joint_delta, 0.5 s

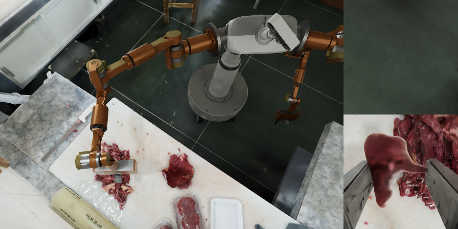R joints 65 23 -7 -54 89 107 5, 807 -677 162, 0 -2 -100, -1 -100 2, 32. L joints 73 98 -94 -82 9 44 -16, 378 462 -520, 24 -1 -97, 0 -100 1, 84. Base. Head -47 40. Camera 946 -462 1141, -38 2 -93, 4 100 0

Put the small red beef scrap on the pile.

R575490496523484564525468 L500500500500500500500499 B500500498 E500500
